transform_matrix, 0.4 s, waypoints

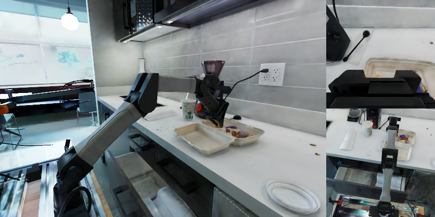R 637 -1 31, 74 -9 -66, -10 -99 2, 26. Camera -1 -460 287, 55 80 -23, 82 -57 -1
matrix: 0.664 -0.097 0.742 0.637 -0.047 -0.995 -0.088 -0.001 0.746 0.024 -0.665 0.031; gripper: 0.026

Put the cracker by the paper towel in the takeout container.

matrix: 0.637 -0.090 0.766 0.644 -0.053 -0.996 -0.072 -0.006 0.769 0.005 -0.639 0.031; gripper: 0.023
